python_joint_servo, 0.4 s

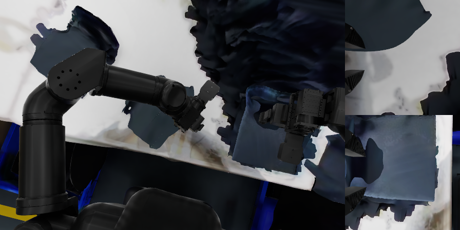R joints -80 -64 77 -104 15 -51 85, 405 -263 157, 11 0 -99, 0 100 0, 49. L joints 80 164 59 -98 156 29 53, 372 -10 24, 8 -4 -100, -46 -89 0, 35. Camera 161 6 992, 23 5 -97, 22 -98 0
right.servo_j([-1.395, -1.114, 1.340, -1.812, 0.269, -0.893, 1.475])
right.gripper.move(0.049)
left.servo_j([1.393, 2.854, 1.033, -1.717, 2.730, 0.504, 0.926])
left.gripper.move(0.035)

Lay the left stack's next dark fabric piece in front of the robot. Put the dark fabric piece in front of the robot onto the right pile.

right.gripper.move(0.050)
left.servo_j([1.235, 2.812, 1.074, -1.727, 2.760, 0.787, 0.911])
left.gripper.move(0.036)
